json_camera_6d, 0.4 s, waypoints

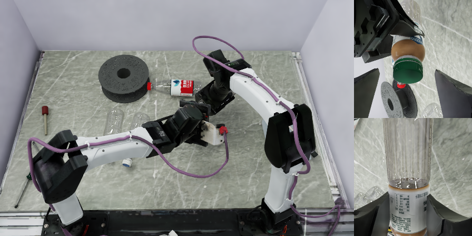R 93 -33 996, -12 30 95, 64 75 -15, 42. L 54 -8 932, 51 -28 81, -2 94 34, 80. Camera 948, 2 -52 -86
{"right": {"position": [0.093, -0.033, 0.996], "rotation": [0.760, -0.586, 0.280, 0.638, 0.755, -0.153], "gripper": 0.042}, "left": {"position": [0.054, -0.008, 0.932], "rotation": [0.857, 0.190, -0.479, -0.020, 0.941, 0.337], "gripper": 0.080}}

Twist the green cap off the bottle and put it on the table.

{"right": {"position": [0.093, -0.033, 0.996], "rotation": [0.760, -0.586, 0.280, 0.638, 0.754, -0.153], "gripper": 0.030}, "left": {"position": [0.051, -0.006, 0.936], "rotation": [0.856, 0.190, -0.481, -0.020, 0.942, 0.335], "gripper": 0.078}}
